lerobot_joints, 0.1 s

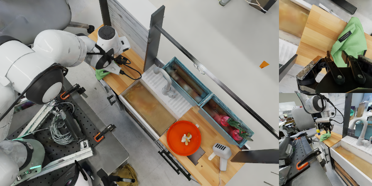R joints 13 47 1 -110 -3 159 -14, 578 151 189, 1 1 -100, -52 86 0, 40. Camera 395 -288 1368, 15 19 -97, 78 -63 0
{"j1.pos": 13.3, "j2.pos": 47.3, "j3.pos": 0.8, "j4.pos": -110.2, "j5.pos": -2.9, "j6.pos": 158.8, "j7.pos": -14.2, "grip.pos": 45}

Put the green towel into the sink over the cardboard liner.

{"j1.pos": 13.1, "j2.pos": 47.4, "j3.pos": 0.6, "j4.pos": -109.9, "j5.pos": -2.6, "j6.pos": 158.3, "j7.pos": -14.7, "grip.pos": 46}
